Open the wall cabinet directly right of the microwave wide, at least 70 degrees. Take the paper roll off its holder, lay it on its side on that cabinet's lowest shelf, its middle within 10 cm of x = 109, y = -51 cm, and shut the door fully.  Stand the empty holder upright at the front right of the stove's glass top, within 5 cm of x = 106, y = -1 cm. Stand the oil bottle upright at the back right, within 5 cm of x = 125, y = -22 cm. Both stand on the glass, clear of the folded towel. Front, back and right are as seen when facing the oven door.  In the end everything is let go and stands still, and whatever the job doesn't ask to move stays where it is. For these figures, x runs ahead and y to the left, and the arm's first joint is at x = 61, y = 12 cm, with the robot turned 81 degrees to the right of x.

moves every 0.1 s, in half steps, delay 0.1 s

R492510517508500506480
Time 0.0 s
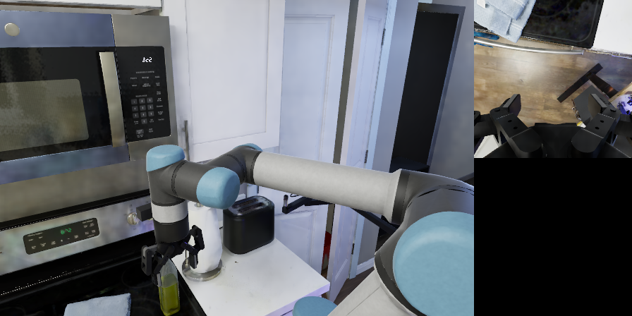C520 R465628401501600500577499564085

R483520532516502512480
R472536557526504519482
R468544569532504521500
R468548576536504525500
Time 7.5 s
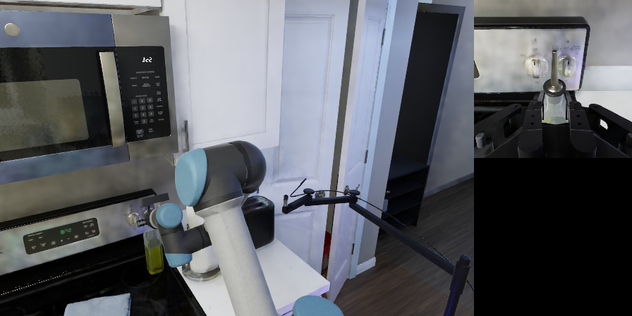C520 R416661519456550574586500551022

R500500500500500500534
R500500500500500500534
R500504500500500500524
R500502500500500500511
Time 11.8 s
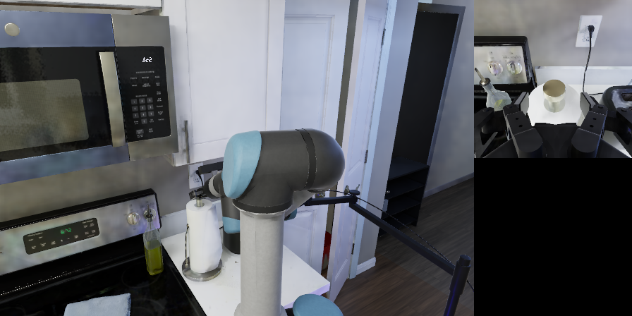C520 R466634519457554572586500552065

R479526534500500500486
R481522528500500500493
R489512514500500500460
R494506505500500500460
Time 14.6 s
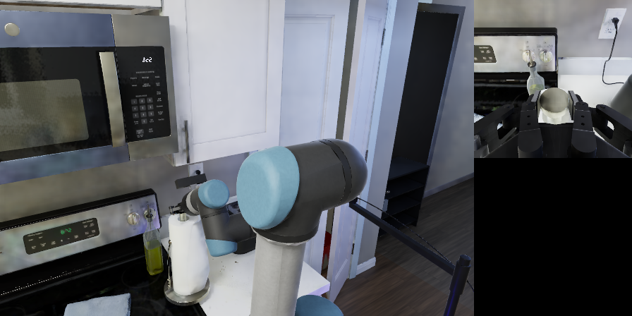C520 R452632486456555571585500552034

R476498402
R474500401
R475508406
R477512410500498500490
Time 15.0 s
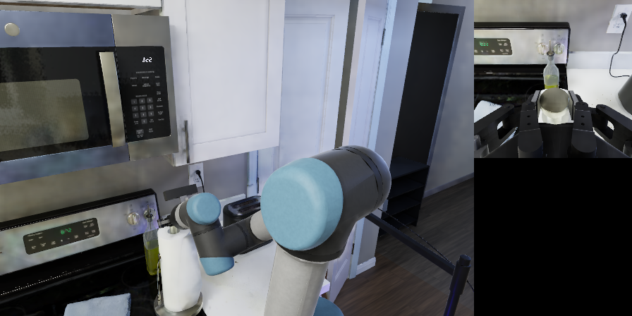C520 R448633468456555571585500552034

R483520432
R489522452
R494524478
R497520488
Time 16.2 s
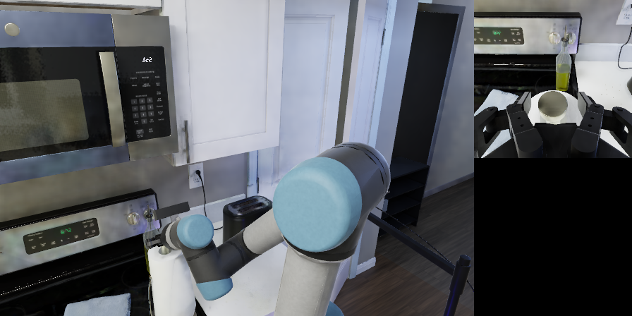C520 R444639455455554571585500553060

hold
hold
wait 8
R508474486
R517448470
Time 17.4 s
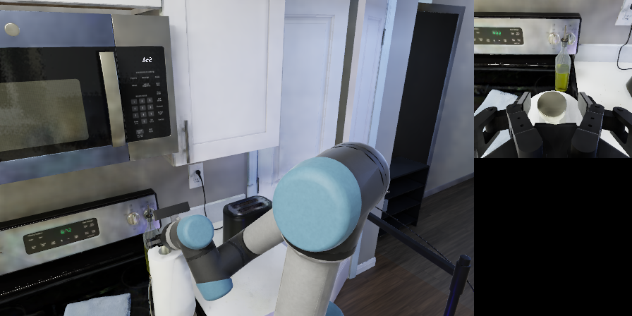C520 R445638455456555571585500553060

R523420480498494499500
R521412498498490496500
R524408538496478492500
R526410562496472489500
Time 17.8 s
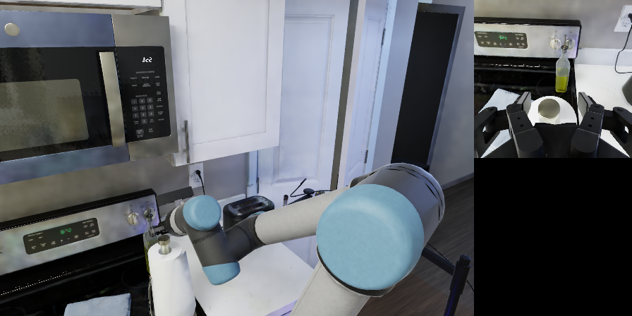C520 R448625453453557568582499557060

R532412587494464488500
R534414591494464488500
R543420592493462490493
R546424589493462492493
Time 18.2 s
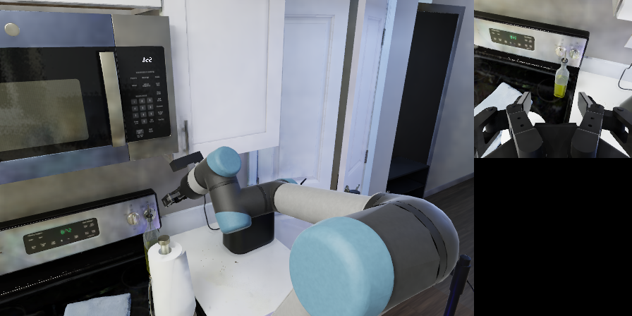C520 R454610468445564554567496574060

R549428584495462496487
R550432583496464499492
R552438577496466502486
R554442575498466503492
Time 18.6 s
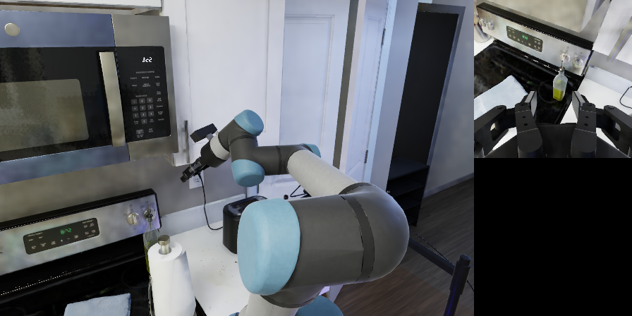C520 R463597483435567536547498588046

R553446572501468506484
R553448570500468507492
R551450568501470508490
R551450568500470510500
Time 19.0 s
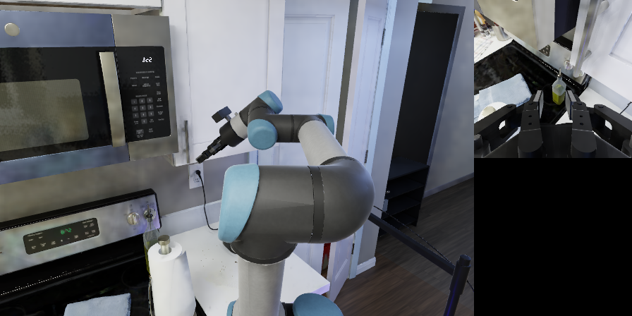C520 R472587496427565520527500596030

R541456566502472511500
R532458561502474511500
R494474541502484507500
R465486526502492504500
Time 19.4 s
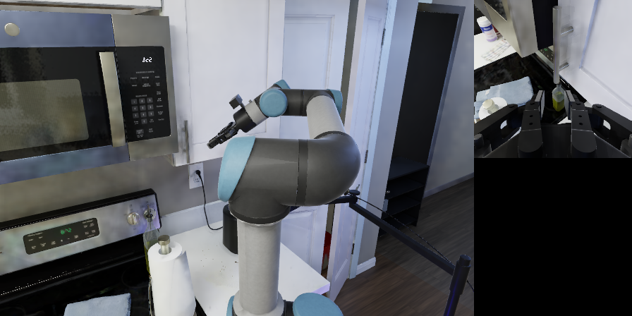C520 R478579507420560507509501600027

R450498510
R455498506
R474500501
R489500502
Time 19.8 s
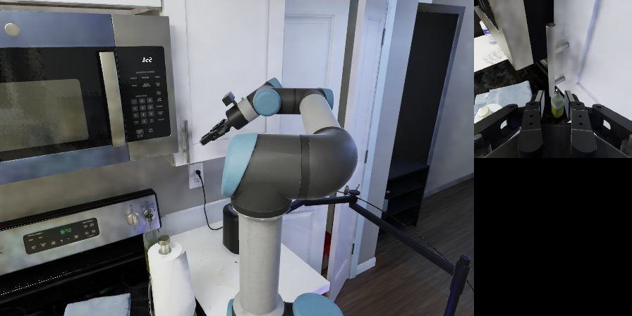C520 R471578509419559506507500600027

hold
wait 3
R483502500
R465502496
R452502497
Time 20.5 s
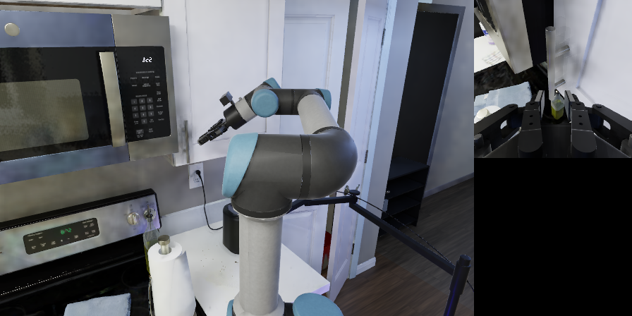C520 R468578509419559506507500600027

R451502498
R460502500
R468502499
R476502499
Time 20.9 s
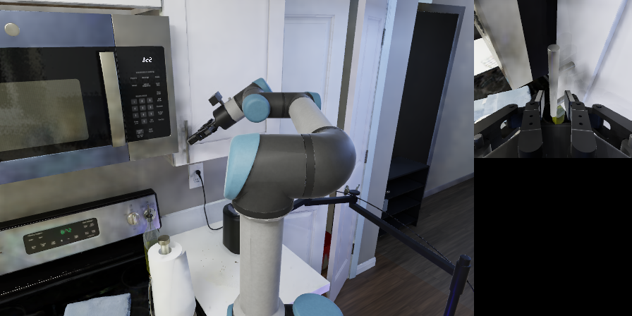C520 R460578509419558506507500600027

R476504499
R484504501
R493504500
R501502488498498499500
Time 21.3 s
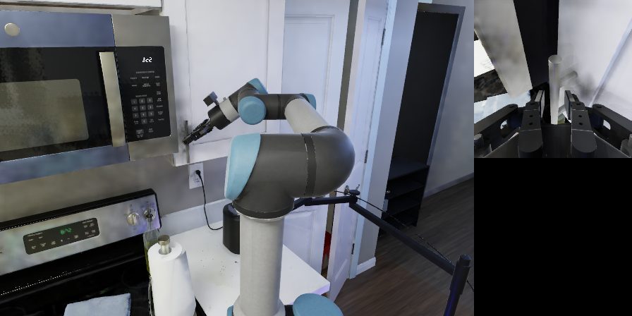C520 R457578509419558506507500600027

R504502478500496500500
R512500467500490500500
R522500464501486498500
R534498455501480498500
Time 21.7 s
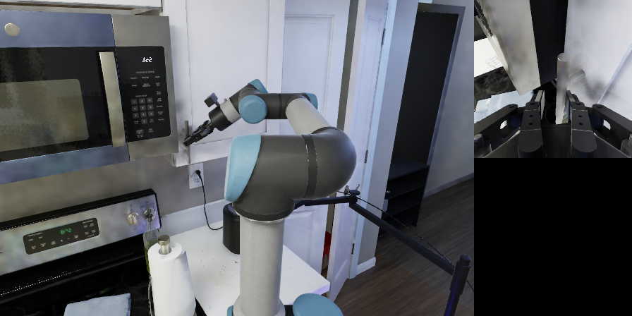C520 R458579505419558502503501600027

R540498450501478498500
R552496441502474501500
R561496436502470501500
R574496431502468501500
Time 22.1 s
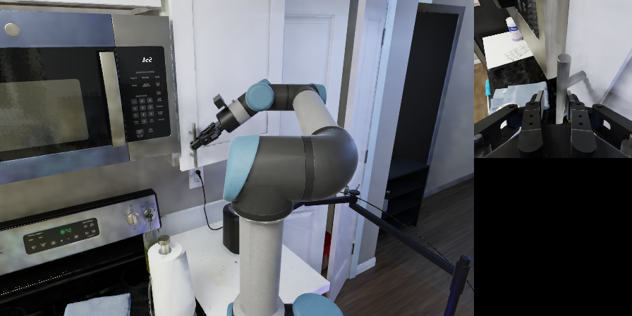C520 R466579496419558490488501599027

R581496428501466498500
R591496428501466498500
R596496432501466498500
R601498438502468501500
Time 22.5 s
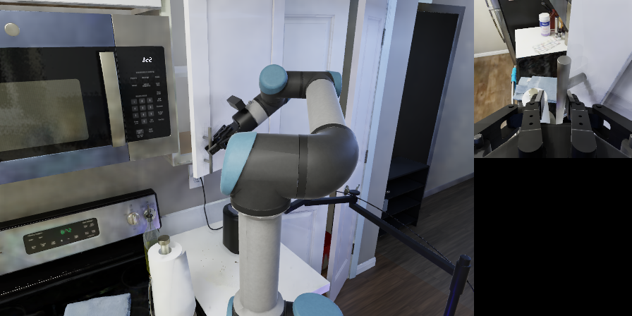C520 R481579482424558473467501594027

R603498442502468501500
R608498449502468501500
R610498453501468498500
R613500459501468498500
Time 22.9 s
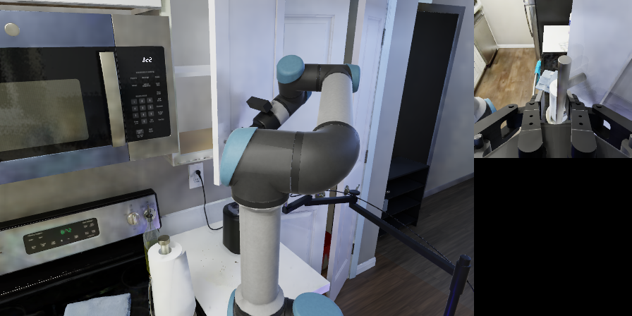C520 R500578472430558458448500586027

R615500463501468498500
R617500470500468500500
R619498474500468500500
R619498481500468500500
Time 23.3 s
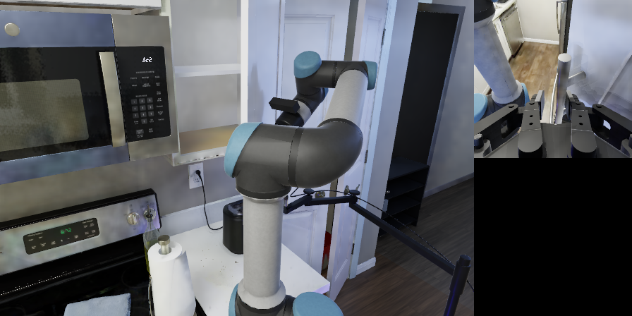C520 R520578465441559445432500573027

R620498487500468500500
R619500494500470500500
R621500498500470500500
R621500505500472500500
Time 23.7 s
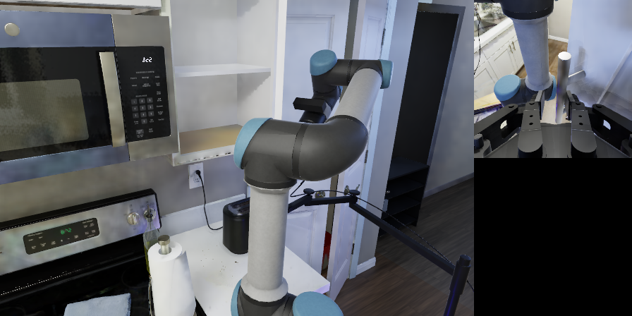C520 R542578463453558434418500558027

R619498511500474500500
R611498515500478500500
R601500518500478500500
R584500518500482500500
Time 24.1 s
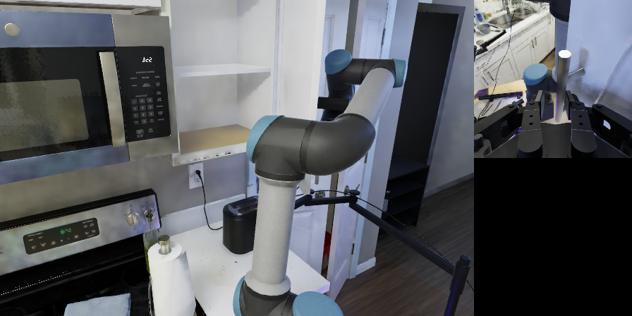C520 R563578465464558427410500544027

R571500518500484500500
R555498514500488500500
R546498512500490500500
R527498508
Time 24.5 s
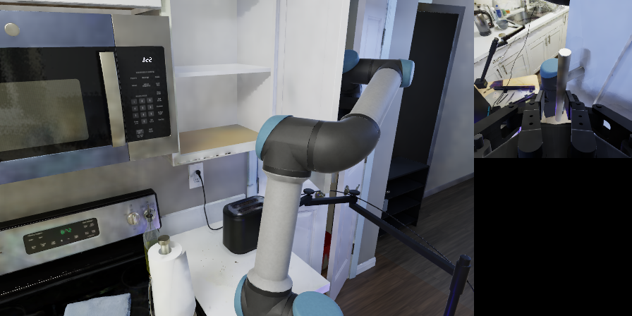C520 R575579468471558424406500535027

R513500502
hold
hold
hold
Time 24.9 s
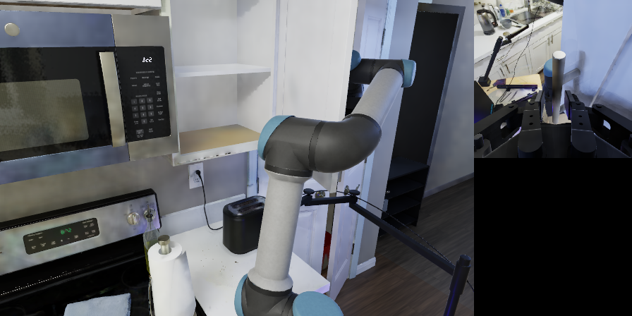C520 R577579469473558424406500534027

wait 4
R501498518
R501498538
R521504556501504498500
R538510559501508498500
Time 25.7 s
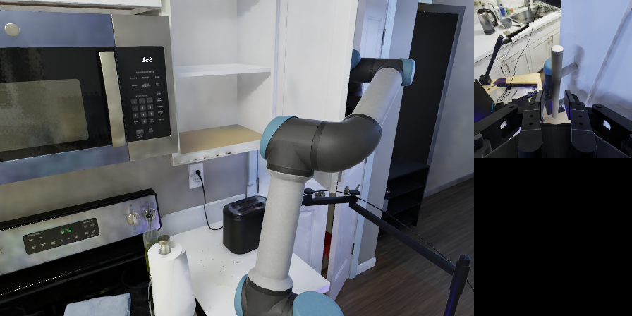C520 R578578473473559424406500534027

R564514528501522498500
R577516498500534500500
R562512451498542499500
R539506432498542499500
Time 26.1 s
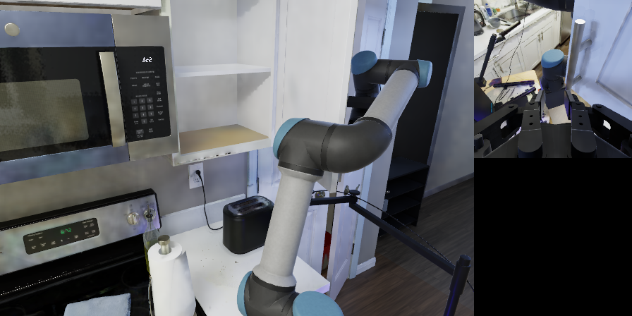C520 R589580476462559429412500547027

R499500397498546499500
R480496380497552500500
R450496370496552499500
R438496376496550499500
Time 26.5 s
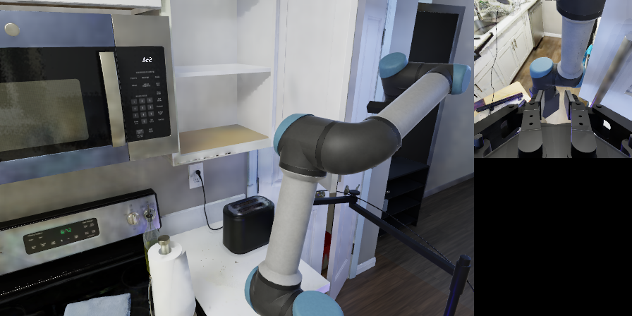C520 R590580457443558443430502572027

R421498386497548498500
R411500391497548498500
R394504411495546496500
R385506424495544496500
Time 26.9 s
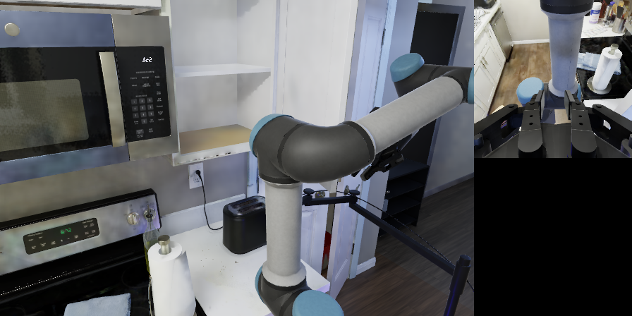C520 R575580436429558461455505589027

R371510456495540496500
R362512477495536496500
R357516508495534496500
R359518522495534496500
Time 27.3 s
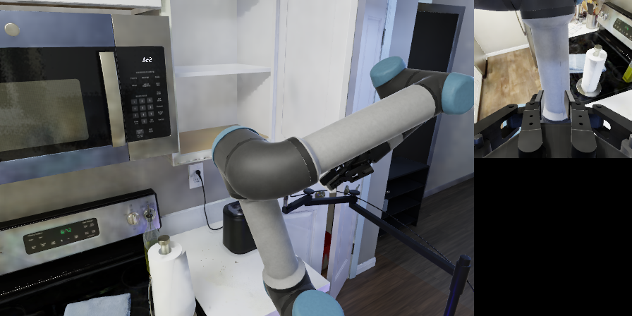C520 R552582428422559478479508597027

R364518535495532496500
R363520540497530498500
R365520547496530499500
R366520549496530499500
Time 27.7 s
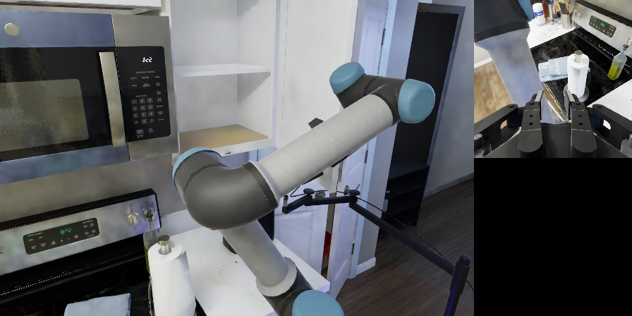C520 R526585434421561493499511599027

R379516562496528499500
R390514573497526498500
R414510578498524499500
R428508576500524497500
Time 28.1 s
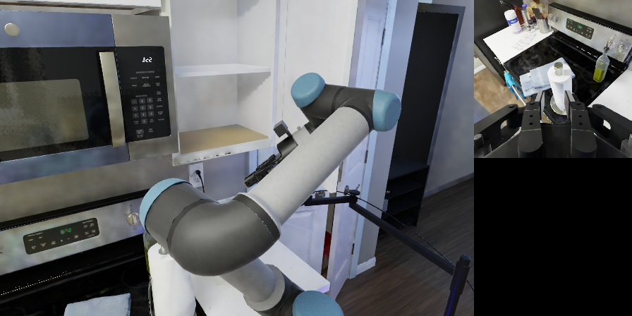C520 R505588446422562506518513598027

R444502571502524497500
R448500566502524497500
R457496558502524497500
R459496554504522498500
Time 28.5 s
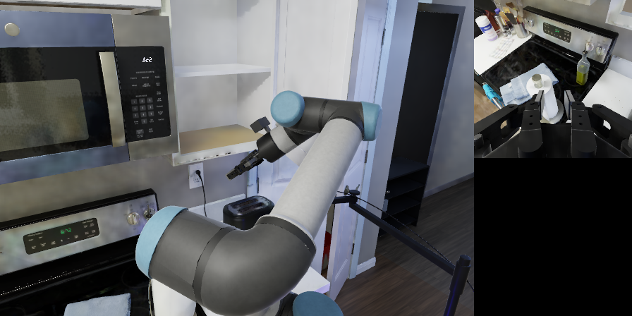C520 R495588460425564519533511594027

R464492548506524499507
R465492544507524500507
R468490536507526500515
R470490533507524500509
